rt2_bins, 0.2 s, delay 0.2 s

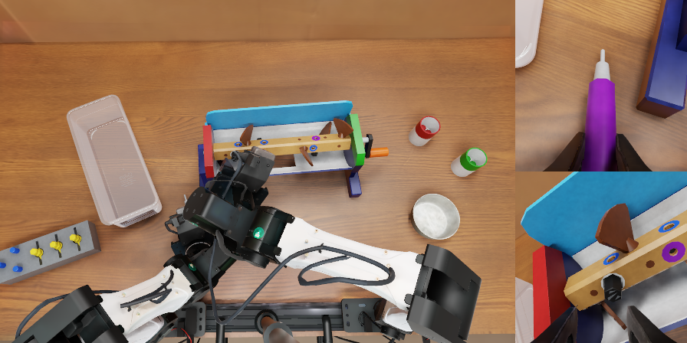R 289 80 213, 85 11 -52, -18 -86 -47, 35. L 208 184 32, 70 24 -68, 35 -94 2, 19. Camera 29 40 917, 33 -1 -94, -2 -100 1

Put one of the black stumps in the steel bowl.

0 128 128 128 128 129 128 166 128 128 128 128 128 128 243
